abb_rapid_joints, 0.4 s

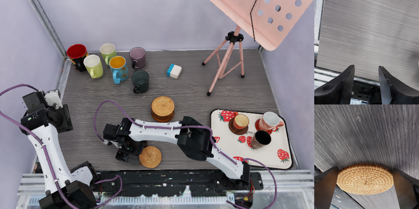R joints 73 135 111 -66 1 0, 120 101 13, 1 1 -100, 96 -29 0, 82. L joints 29 55 58 -64 7 12, 179 391 176, 48 13 -87, 27 -96 0, 38. Camera -172 10 951, 50 2 -86, -1 -100 -2
T_ROB_R: MoveAbsJ [73.3,135.1,111.3,-66.0,0.8,0.4], vmax, fine, tool0;
T_ROB_R: g_MoveTo 82.1;
T_ROB_L: MoveAbsJ [29.5,54.8,58.3,-64.3,6.6,11.8], vmax, fine, tool0;
T_ROB_L: g_MoveTo 38.2;

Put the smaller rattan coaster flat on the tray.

T_ROB_R: MoveAbsJ [73.2,133.6,119.6,-73.5,0.6,0.3], vmax, fine, tool0;
T_ROB_R: g_MoveTo 76.8;
T_ROB_L: g_MoveTo 38.0;
